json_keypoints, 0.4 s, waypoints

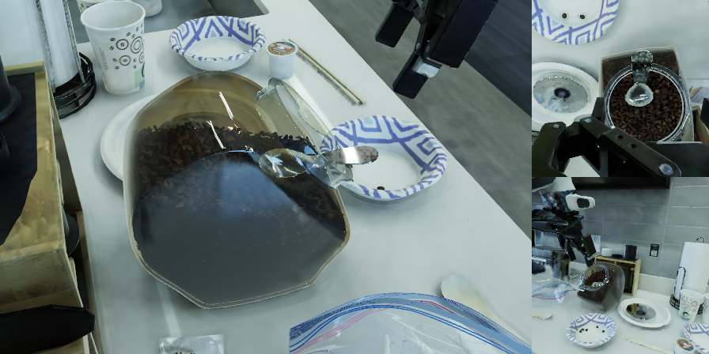R 509 112 215, 39 6 -92, -9 100 2, 89. Camera 590 610 503, 5 -76 -65, -100 -7 0
{"arm": {"points": [462.2, 105.4, 325.5, 513.8, 58.2, 213.9, 504.1, 166.5, 216.6]}}

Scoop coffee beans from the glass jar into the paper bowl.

{"arm": {"points": [468.5, 103.3, 320.2, 528.8, 54.9, 213.5, 516.7, 163.0, 213.2]}}
